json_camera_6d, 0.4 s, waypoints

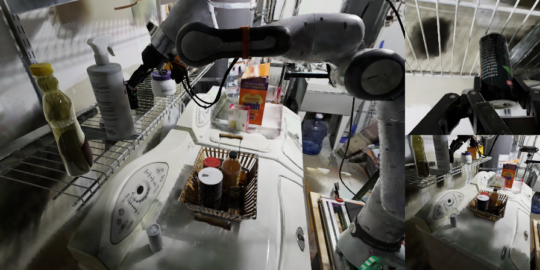R -233 -154 681, -68 58 45, -11 53 -84, 40. Camera 650, 0 -84 -54
{"arm": {"position": [-0.233, -0.154, 0.681], "rotation": [0.729, 0.620, 0.290, -0.111, 0.525, -0.844], "gripper": 0.040}}

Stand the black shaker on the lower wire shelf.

{"arm": {"position": [-0.236, -0.139, 0.691], "rotation": [0.762, 0.586, 0.277, -0.110, 0.538, -0.836], "gripper": 0.000}}
